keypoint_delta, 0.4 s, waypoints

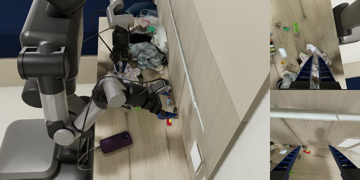R 151 888 657, 82 54 18, 21 1 -98, 102. L -79 1038 1002, -4 95 -31, -99 1 14, 16. Camera 1149, 0 77 64, 100 0 0

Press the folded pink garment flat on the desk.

L501518488495500501504500500
